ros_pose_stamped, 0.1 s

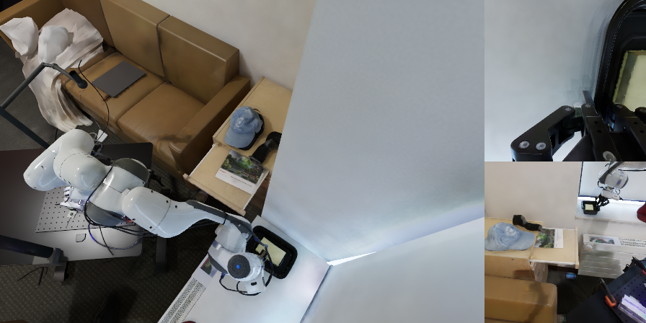R 713 -379 75, 27 8 -96, 58 78 23, 12. Camera 622 -485 1258, 4 45 -89, 100 -7 0
pose: {position: {x: 0.7135, y: -0.3795, z: 0.0753}, orientation: {x: 0.321, y: 0.936, z: 0.084, w: 0.115}}
gripper: {position: 0.0116}

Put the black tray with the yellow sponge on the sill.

pose: {position: {x: 0.7144, y: -0.3878, z: 0.0692}, orientation: {x: 0.319, y: 0.939, z: 0.065, w: 0.112}}
gripper: {position: 0.0349}
